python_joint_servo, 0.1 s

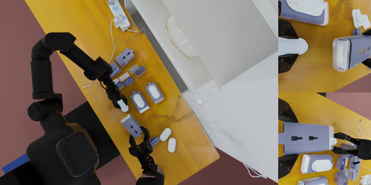R joints -59 -90 80 -147 -34 23 37, 275 -117 107, 6 63 -77, 98 12 17, 76. L joints 67 120 33 -128 55 11 -17, 281 70 29, -1 -65 -76, -100 2 0, 37. Camera 382 42 1287, 3 3 -100, 85 -53 1
right.servo_j([-1.031, -1.576, 1.398, -2.558, -0.593, 0.397, 0.644])
right.gripper.move(0.076)
left.servo_j([1.175, 2.100, 0.582, -2.237, 0.960, 0.186, -0.289])
left.gripper.move(0.037)

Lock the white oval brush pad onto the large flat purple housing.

right.servo_j([-1.053, -1.478, 1.367, -2.552, -0.810, 0.668, 0.559])
right.gripper.move(0.035)
left.gripper.move(0.000)
